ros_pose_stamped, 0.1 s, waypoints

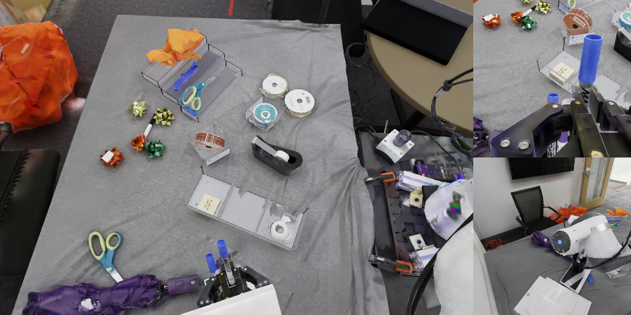R 580 179 229, 27 -78 -56, -94 -34 2, 13. Camera 555 261 852, 3 -45 -89, -100 -6 0
pose: {position: {x: 0.5804, y: 0.1786, z: 0.2290}, orientation: {x: 0.724, y: -0.507, z: 0.378, w: 0.275}}
gripper: {position: 0.0132}

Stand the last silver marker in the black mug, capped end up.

pose: {position: {x: 0.5742, y: 0.1983, z: 0.1790}, orientation: {x: 0.726, y: -0.506, z: 0.381, w: 0.269}}
gripper: {position: 0.0000}
